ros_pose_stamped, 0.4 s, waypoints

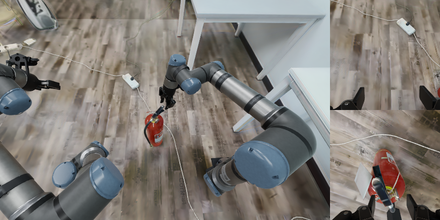R 364 -58 546, -14 18 -97, -88 -46 5, 54. L 374 512 715, 47 1 -88, 0 -100 -1, 87. Camera -105 -12 1277, 51 -6 -86, -6 -100 3
right_pose: {position: {x: 0.3639, y: -0.0579, z: 0.5455}, orientation: {x: -0.849, y: 0.516, z: 0.108, w: 0.038}}
right_gripper: {position: 0.0543}
left_pose: {position: {x: 0.3741, y: 0.5123, z: 0.7155}, orientation: {x: -0.970, y: 0.002, z: -0.244, w: 0.006}}
left_gripper: {position: 0.0874}

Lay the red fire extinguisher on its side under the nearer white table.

right_pose: {position: {x: 0.3628, y: -0.0288, z: 0.5353}, orientation: {x: -0.918, y: 0.375, z: 0.121, w: 0.050}}
right_gripper: {position: 0.0542}
